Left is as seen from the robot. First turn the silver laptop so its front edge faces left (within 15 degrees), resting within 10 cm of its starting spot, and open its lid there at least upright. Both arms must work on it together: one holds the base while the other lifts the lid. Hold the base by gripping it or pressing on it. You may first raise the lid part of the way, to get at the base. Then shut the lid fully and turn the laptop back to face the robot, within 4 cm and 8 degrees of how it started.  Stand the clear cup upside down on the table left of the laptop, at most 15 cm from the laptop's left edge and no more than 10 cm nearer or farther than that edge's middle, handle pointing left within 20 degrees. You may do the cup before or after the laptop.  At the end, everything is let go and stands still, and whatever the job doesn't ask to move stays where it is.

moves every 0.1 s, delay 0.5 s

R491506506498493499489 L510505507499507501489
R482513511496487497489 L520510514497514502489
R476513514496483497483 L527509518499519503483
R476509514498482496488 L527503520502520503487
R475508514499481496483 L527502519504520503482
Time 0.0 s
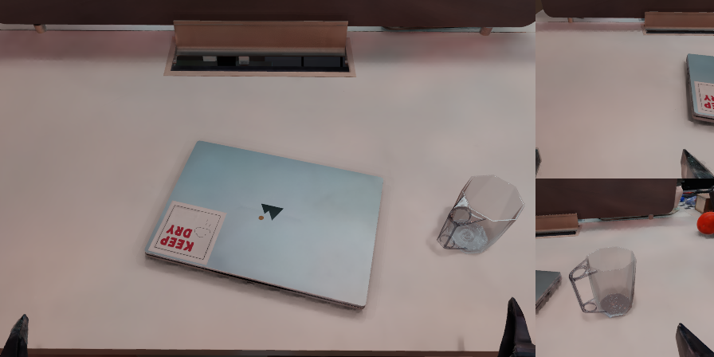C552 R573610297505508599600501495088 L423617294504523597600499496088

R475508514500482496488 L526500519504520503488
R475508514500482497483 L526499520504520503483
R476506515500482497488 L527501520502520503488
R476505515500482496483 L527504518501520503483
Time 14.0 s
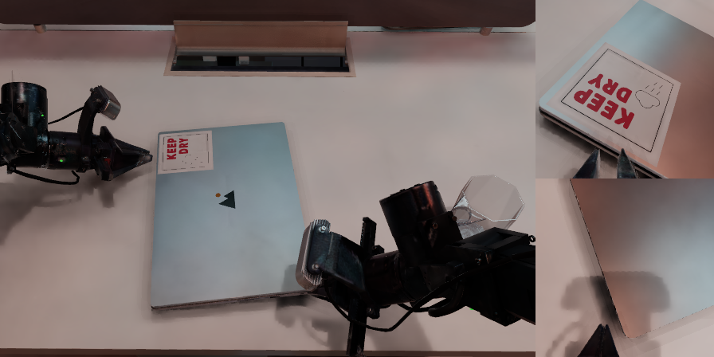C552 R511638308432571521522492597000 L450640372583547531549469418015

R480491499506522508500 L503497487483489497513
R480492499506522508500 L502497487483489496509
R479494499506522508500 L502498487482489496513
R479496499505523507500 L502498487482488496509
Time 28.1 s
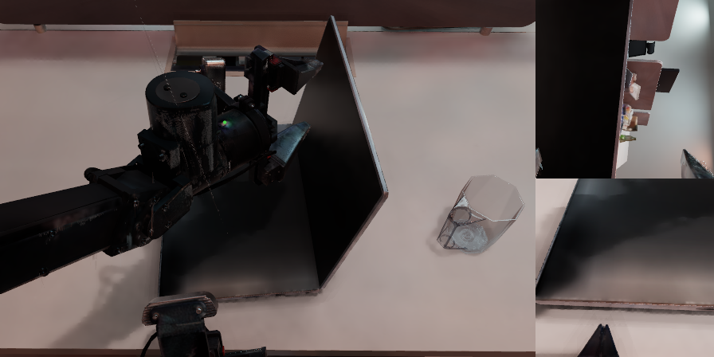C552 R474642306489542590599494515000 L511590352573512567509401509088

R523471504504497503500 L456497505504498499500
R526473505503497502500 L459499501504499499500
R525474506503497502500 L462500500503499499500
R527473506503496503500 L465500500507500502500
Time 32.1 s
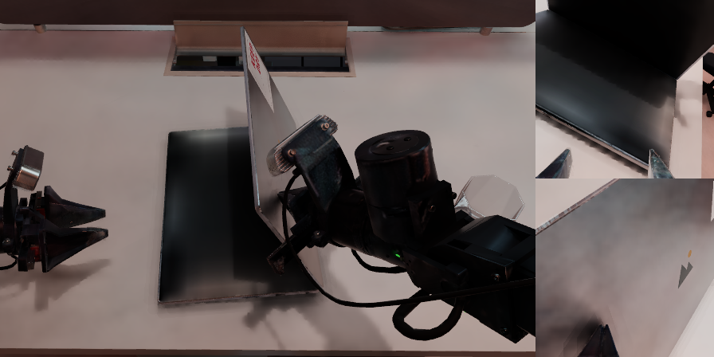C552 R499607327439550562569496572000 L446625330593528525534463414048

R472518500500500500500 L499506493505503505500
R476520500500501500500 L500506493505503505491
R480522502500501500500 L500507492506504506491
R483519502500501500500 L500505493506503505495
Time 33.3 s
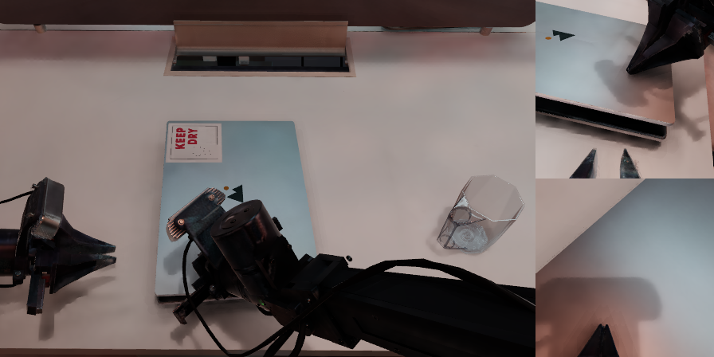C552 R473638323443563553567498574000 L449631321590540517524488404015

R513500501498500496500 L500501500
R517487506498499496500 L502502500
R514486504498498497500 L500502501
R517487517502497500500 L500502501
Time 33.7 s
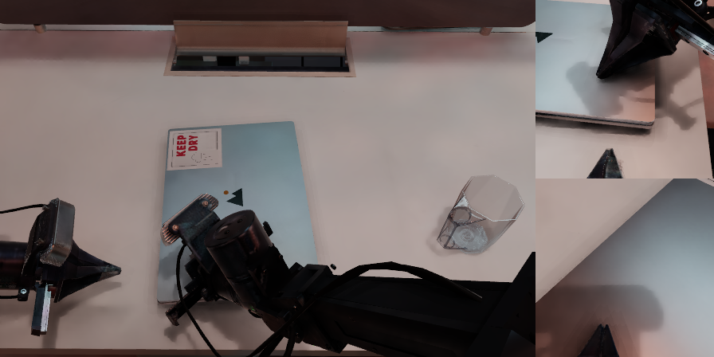C552 R470640324440558555567498574000 L451634317588545515518498402000

R520487527505493503500 L501502501
R520487531506491504500 L501503500
R521488534507491505500 L501503500
R521489532507490505500 L501503500
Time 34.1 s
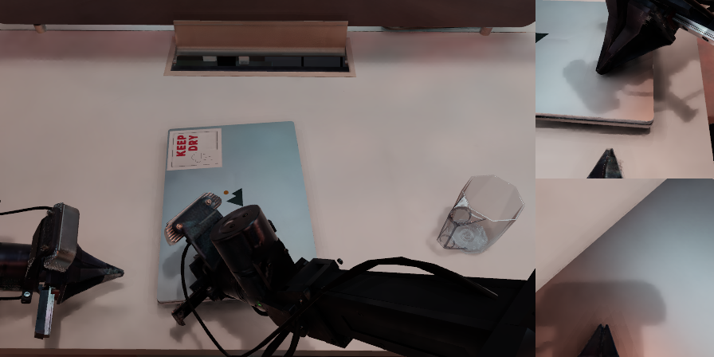C552 R473640324441561552565499576000 L452635317588546515516502401000

R519489531507490505500 L501503501
R520489531507490504500 L501503501
R521490531507490504500 L502503501
R521492529506490504500 L501504500
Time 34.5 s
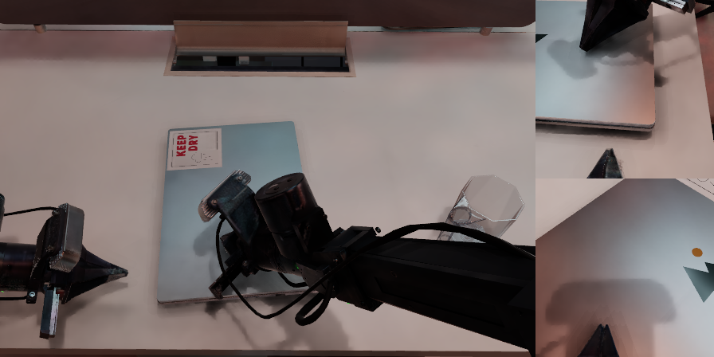C552 R482640333436560547559500580000 L453636317588546515516502401000

R521492529506490503500 L501504501
R523492530505490503500 L501504501
R522492528505490503500 L501504501
R523493527505489503500 L501505500
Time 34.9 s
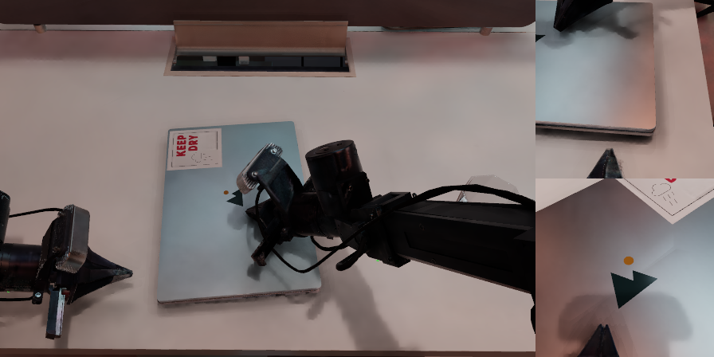C552 R490639343428555542551501586000 L454636317588546515516502401000

R523493527505489503500 L501505500
R521493524505490503500 L501505500
R513494515504493502500 L500503501
R510493512504494502500 L500503501
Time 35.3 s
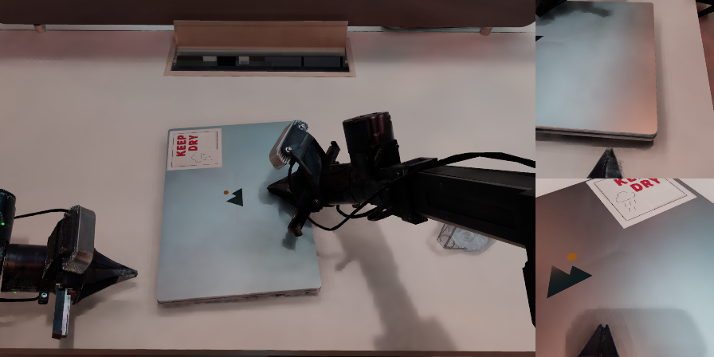C552 R499639355420550533538500592000 L456637317588546515516502401000

R508492513504495502500 L499503501
R509492513503495501500 L499504500
R509493511503496501500 L499503500
R509493509503497501500 L499503500
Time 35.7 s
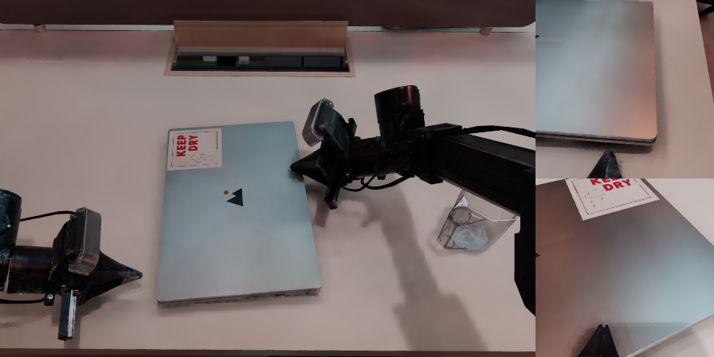C552 R509639365414545525528499596000 L457638317588546515516502401000

R506493508503497501500 L498503501
R505493507503497501500 L498503501
R505493507503497501500 L498503500
R504493507503498501500 L499502500
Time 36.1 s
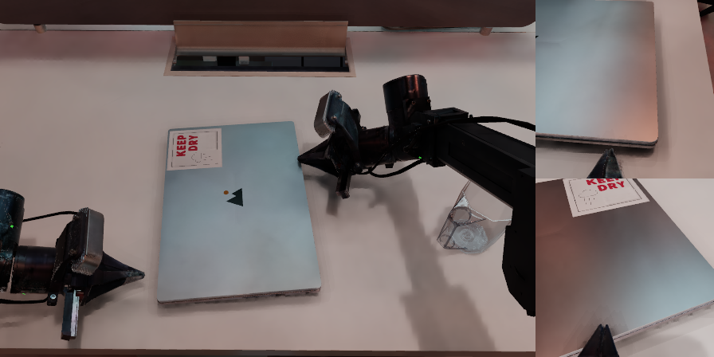C552 R512639369412543520521498598000 L457638318588546515516502401000

R504492506503498500500
R503492504
R502492502
R500493502
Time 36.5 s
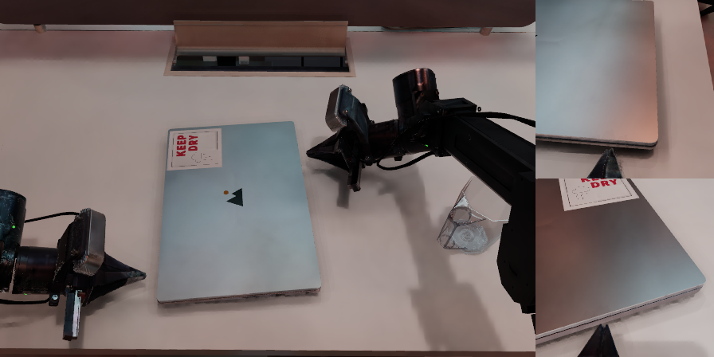C552 R515639371411542518518498598000 L458639318587546515516502401000

R499492503
R499492503
R499492503
R500493502
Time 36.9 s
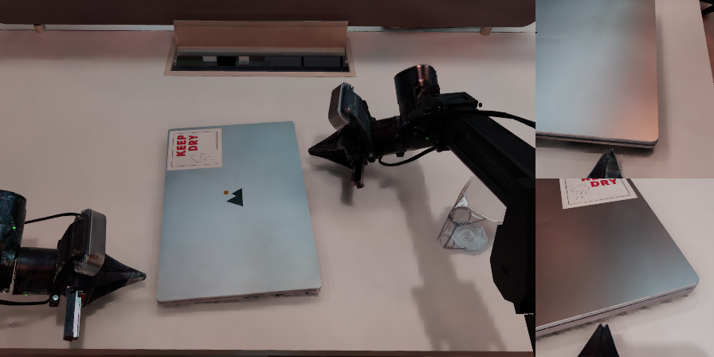C552 R516639373410541516516498599000 L458639318587546516517501401000

R500494502
R500496501
R500496501
R500496501
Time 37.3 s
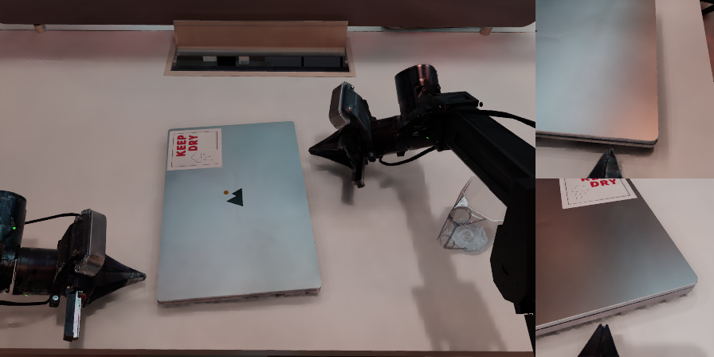C552 R516639373410541516516497599000 L458639318587547516517501401000

R500497500
hold
hold
hold
hold
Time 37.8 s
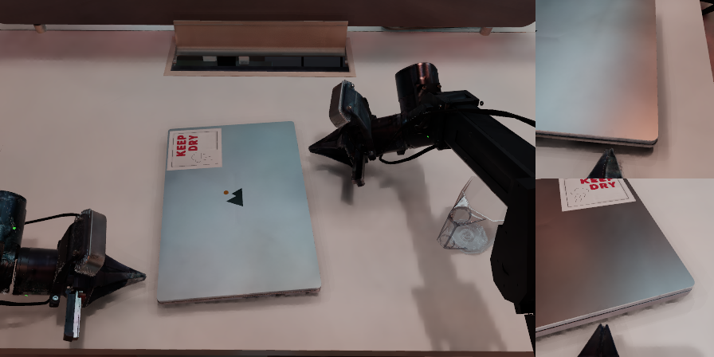C552 R516638373410541516516496599000 L458639318587547516517501401000

hold
hold
hold
R499510500 L500509501499500505500
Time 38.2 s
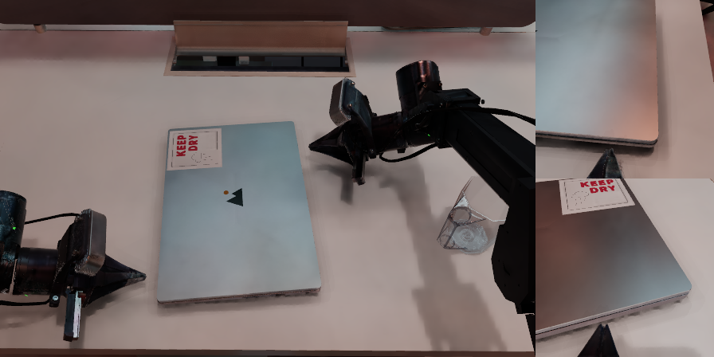C552 R516637373410541517516495599000 L458639318587547516517501401000

R499518499 L501518502498500509500
R498519499 L503519503498500509500
R496518499 L504516502498499508500
R494513499 L505508502499499504500
R493510499 L506504502
R491507499 L506502500
R491506498 L505502499
R490505497 L505502498
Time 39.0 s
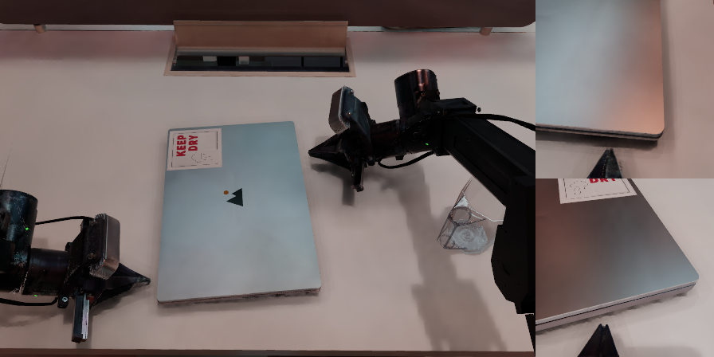C552 R516641373410540517516494599000 L458644318582555515517501401000

R488502498 L507501497
R485499500500500500500 L510502490500501498500
R479500499500497500500 L513502482501502495500
R472500498 L518501475500503492500
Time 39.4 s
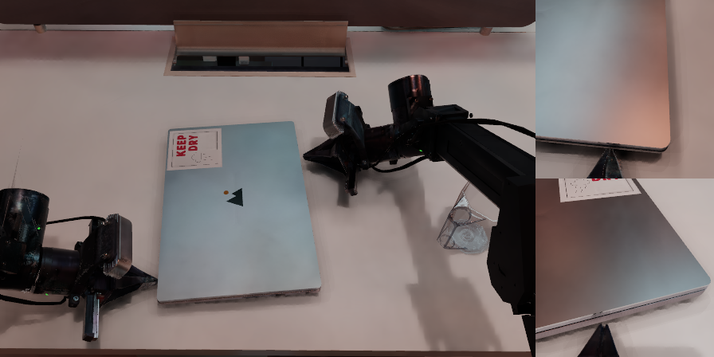C552 R514643372410540517516494599000 L461645319581557515517501402000

R467500496500497501500 L522502469497503491500
R464500495499500502500 L527502468495504492500
R462499495499502503500 L530502469495504492500
R463499495498504503500 L532502475496504494500
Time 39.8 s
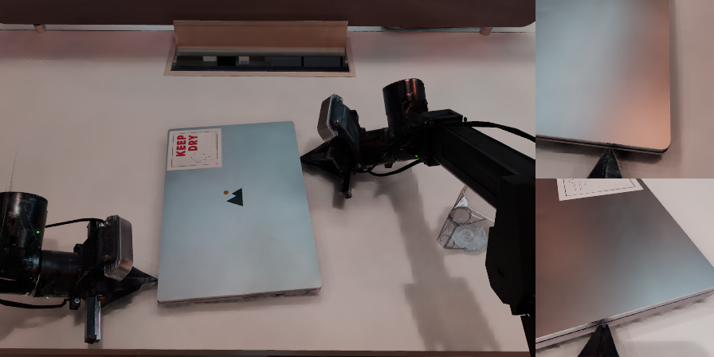C552 R512644372411541518518496598000 L461645318581556519520504402000

R500500500500500500500 L500500500500500500500
R500500500500500500500 L500500500500500500500
R498500497 L496501501
R497501500 L503503494
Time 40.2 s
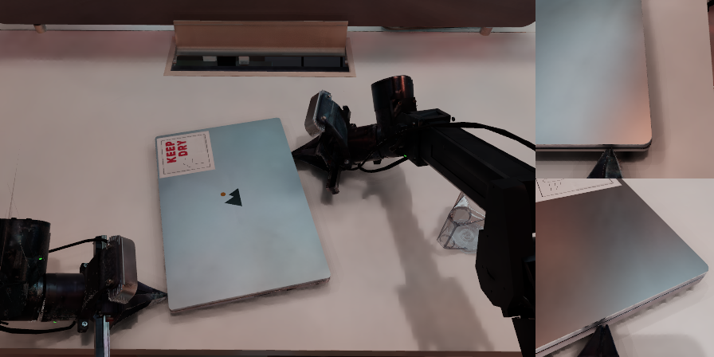C552 R508644375412542523522494597000 L466645312584550520521505402000

R498499501
hold
hold
R501499502 L497499500
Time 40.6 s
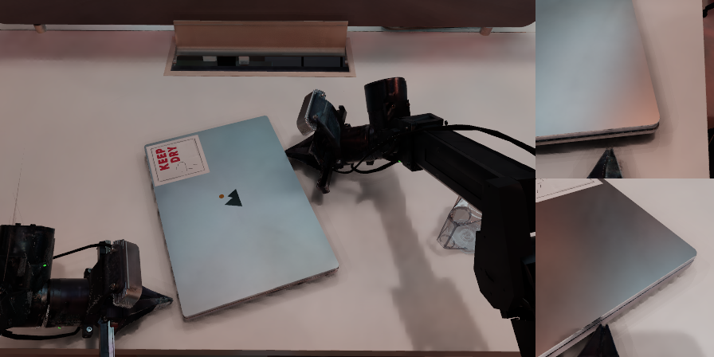C552 R506644375413542526525494597000 L467645310584550520521503402000

R504498504 L495498498
R506498504 L494498496
R507500503 L495498495
R505505501 L497498496
R502506500 L499498497
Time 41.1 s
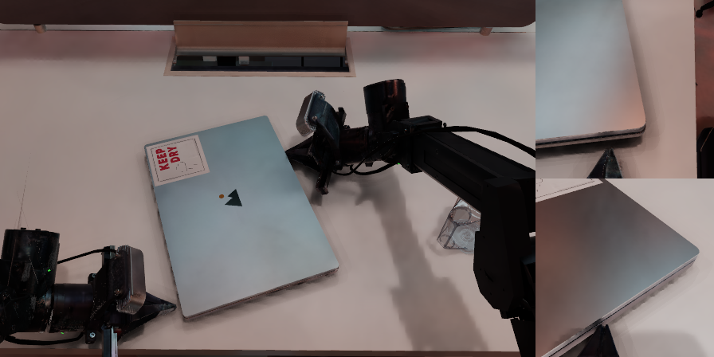C552 R505644375413542526526494596000 L468646309585550519521503402000

R502507499 L501499497
R502507499 L501499498
R502507499 L501499498
R502507499 L501498499
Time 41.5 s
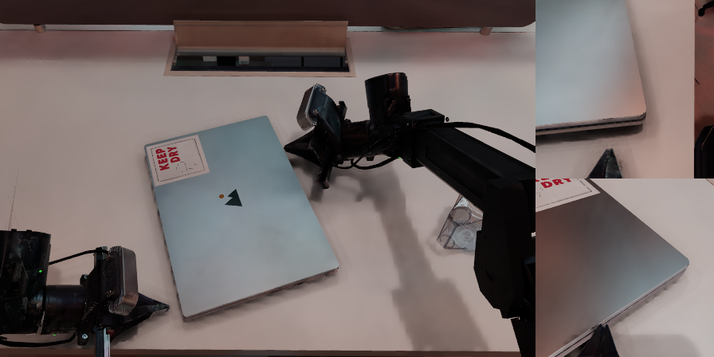C552 R506641376413541526525493596000 L466645309584550520522503402000

R501505500
R501503500
hold
hold
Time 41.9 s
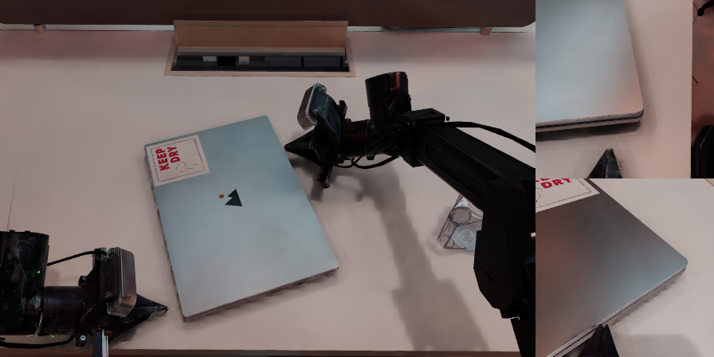C552 R506642376413542526525493597000 L465645308584550520521503402000

hold
hold
hold
R502503502499498501500 L501501509499498498500
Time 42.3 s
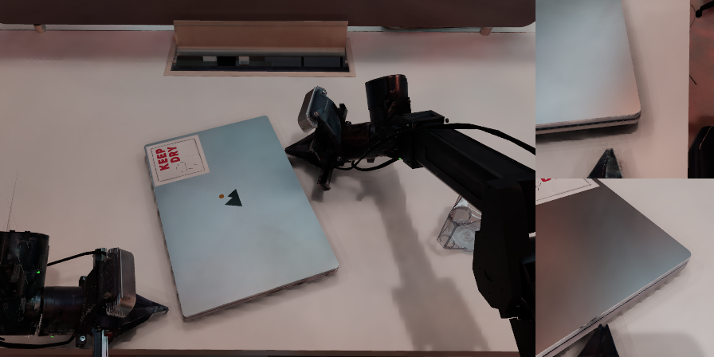C552 R506643376413542525525494597000 L466645308585550519521502402000

R504507504498497502500 L503503517499496496500
R501507501498498502500 L506503515499497496500
R496504498 L508501509
R494498498 L507500503
R492498497 L505501501
R492497497 L503502500
R492497497 L503502500
R491497496 L504502500
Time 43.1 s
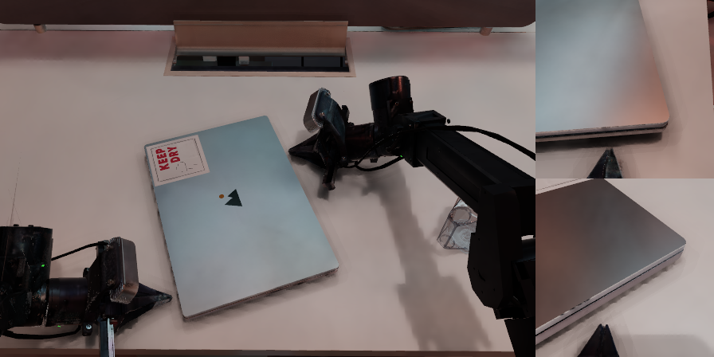C552 R508645378412541523524496597000 L466645313586547522524502403000

R489497496 L506502500
R487496499500502499500 L511500498500501501500
R484496501500502500500 L515499496
R481496502500502500500 L519499495501504501500
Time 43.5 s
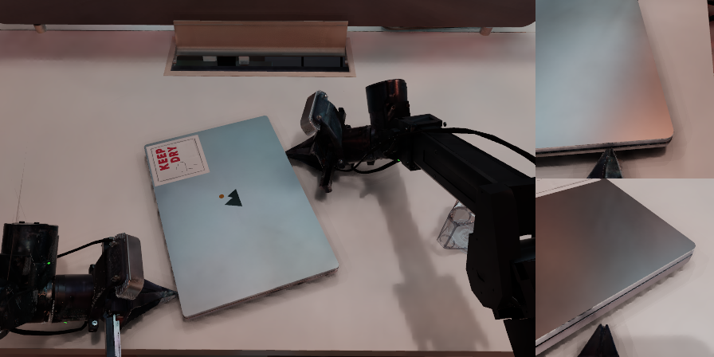C552 R506646376411540522523496597000 L468645314586546522524501403000

R479495501500501500500 L520499495501505500500
R478496500500500501500 L521500495500505499500
R478496499500500502500 L521500495500505499500
R478497499 L522499497500504499500
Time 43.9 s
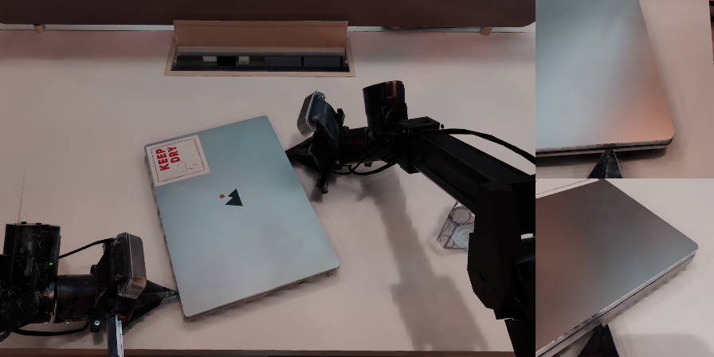C552 R505646377412541525526496597000 L469645314586546522525500403000

R477497498500499502500 L522499498500504499500
R477498497 L521500499501504499500
R478498497500498502500 L520500500501504499500
R478498496499498502500 L520499502502503500500
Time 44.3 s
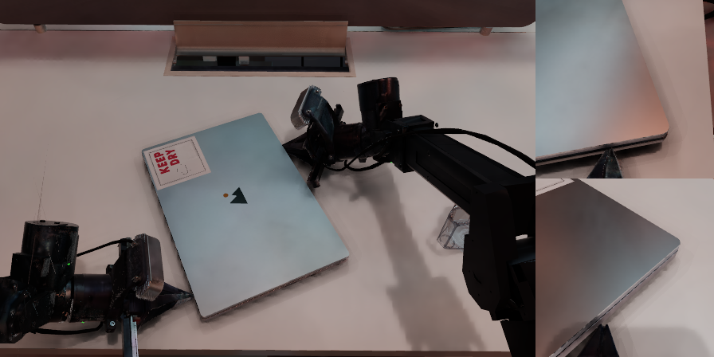C552 R504645380415542531532496595000 L474645313586547519521501402000

R478498496499498502500 L520499503502503500500
R479499496499498502500 L520500504
R480499496499497502500 L519500505502502500500
R481499497499497502500 L519499507
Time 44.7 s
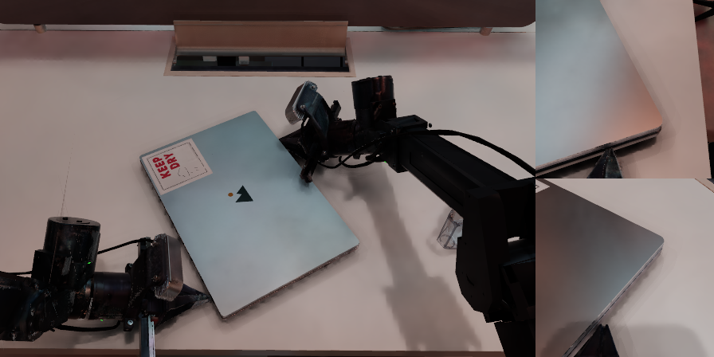C552 R502645383416542535536494593000 L480645312587546515517499401000

R500500500500500500500 L500500500500500500500
R500500500 L500500500500500500500
R498499499
R497497500 L502500501
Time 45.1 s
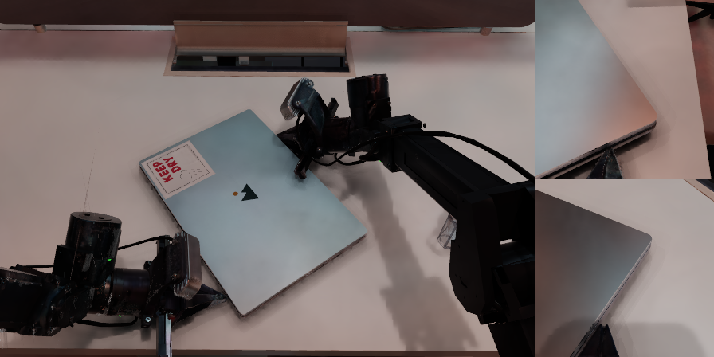C552 R501645386417542538539494592000 L486645312588546511513499401000

R498499500
R498499500
R498500499
R505487499500500499500 L493486500
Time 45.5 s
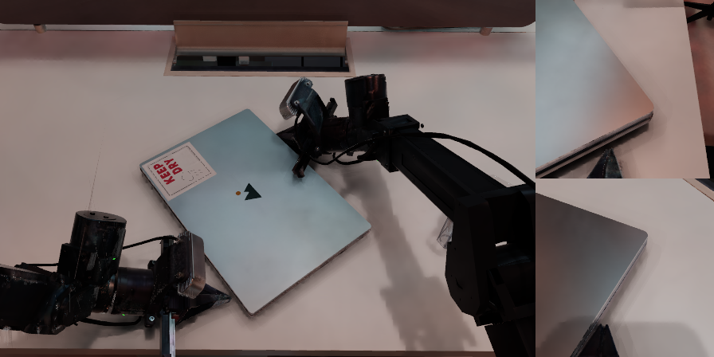C552 R500645387417542538539494592000 L487645312588546510513498401000

R513474499499500497500 L484471500
R517475489498500495500 L481476514
R517482480498500493500 L482493526500499500500
R517492478497500491500 L484504529
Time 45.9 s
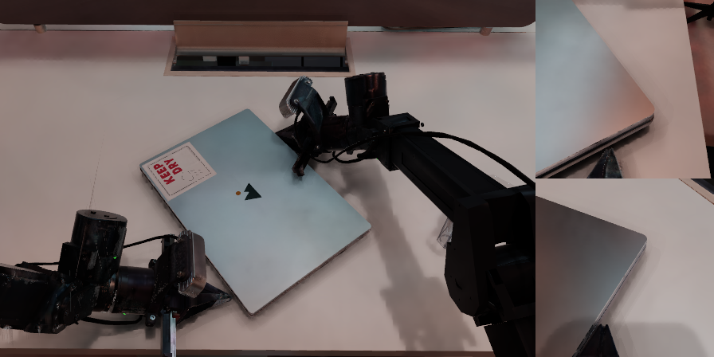C552 R500645387417542538539494592000 L487645312588546510513498401000

R519499476496501490500 L484504529499499501500
R520500473496501489500 L484502531
R519498474497500489500 L484502530500499500500
R519498474497500489500 L485503530
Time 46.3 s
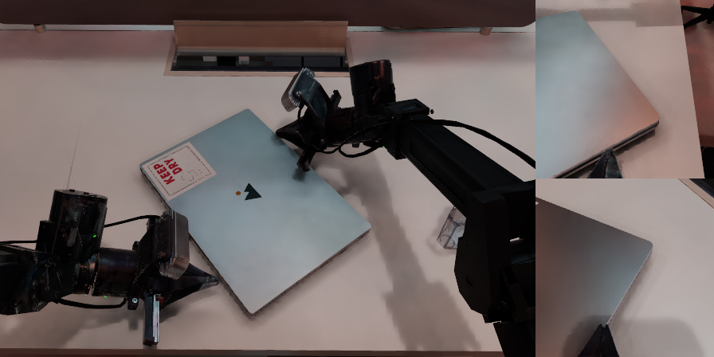C552 R502639383419546535537495593000 L482636316589545511513499401000

R520499472497501489500 L485502531
R520500472497501489500 L485502529500500500500
R520500473497501489500 L484502529
R519500472496500489500 L484502530499499500500
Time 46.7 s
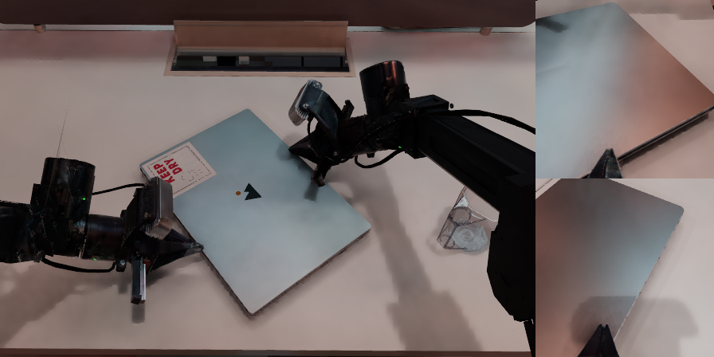C552 R508639372424557531535496593000 L476637329588546513515499401000

R519500472496500489500 L485502529
R520501471496500489500 L485502529499499500500
R520501470495501488500 L485501530
R519501471495501489500 L484501529499499500500
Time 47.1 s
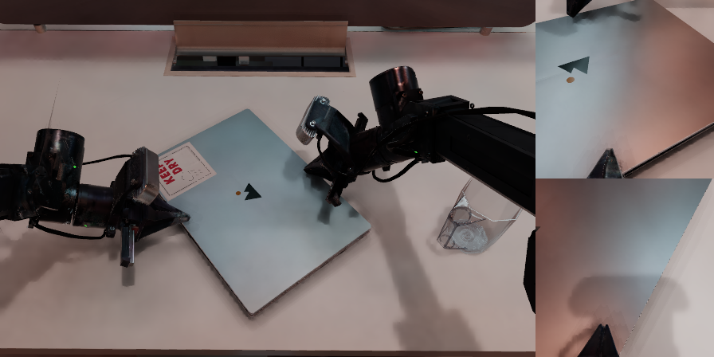C552 R513639361432568528534496594000 L470637342588545514516500401000

R520501470496500489500 L484501529
R520501470496500489500 L485502529499499499500
R518501472496500489500 L486502526
R512501482497500492500 L491501515
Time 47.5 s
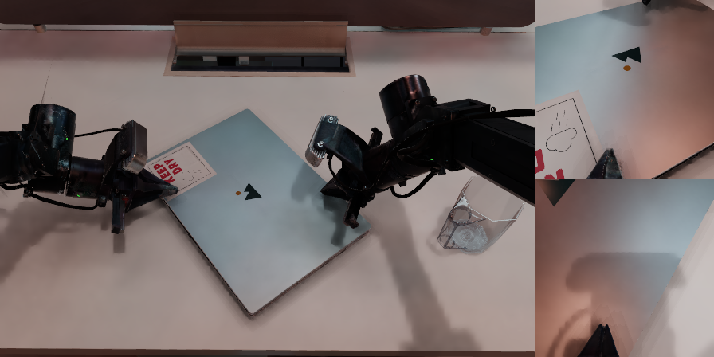C552 R520640350441578523533496594000 L464638355588546516517501402000

R511501484497500494500 L493501511498499500500
R511501484497501494500 L494500513
R511500484497501494500 L493501513500499499500
R509500487498501495500 L492502509
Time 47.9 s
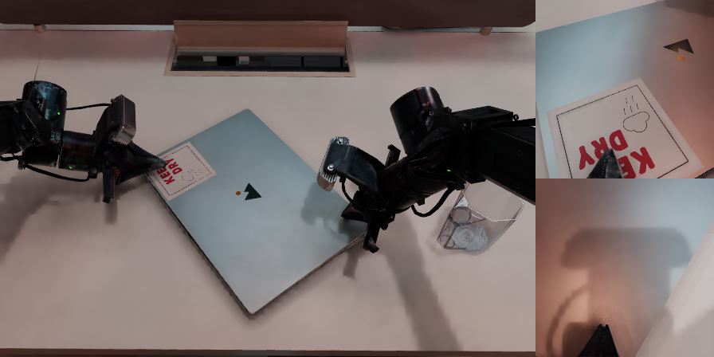C552 R526640340452585519532497595000 L457638368587545518519502402000

R509501489498500495500 L494501508
R508501491499500496500 L496500506
R507501491499500496500 L497500505498499500500
R507500492499501496500 L496501504
